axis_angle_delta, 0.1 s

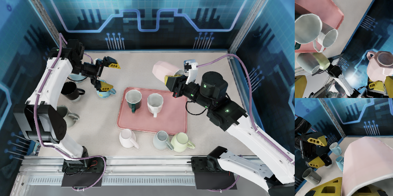R 267 -74 341, 68 71 -20, 57 -67 -47, 6. L 325 150 271, 8 -84 -53, 49 -43 76, 93. Camera -115 0 850, 50 1 -87, 0 -100 -1

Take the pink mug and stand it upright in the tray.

right position: 1.0 -1.9 -2.6; rotation: -0.12 0.83 -0.54 17.4; gripper: 0.0
left position: 0.4 1.0 -1.8; rotation: 0.62 -0.79 0.00 8.9
